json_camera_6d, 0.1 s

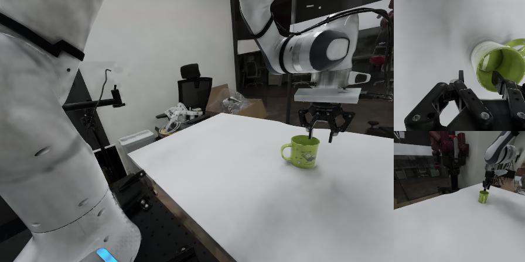R 414 22 532, 15 92 37, -68 -18 71, 51. Camera 399, -15 -91 -38
{"arm": {"position": [0.414, 0.022, 0.532], "rotation": [-0.722, 0.360, -0.591, -0.676, -0.181, 0.715], "gripper": 0.051}}

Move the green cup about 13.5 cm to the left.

{"arm": {"position": [0.399, -0.036, 0.507], "rotation": [-0.721, 0.364, -0.590, -0.676, -0.179, 0.715], "gripper": 0.088}}
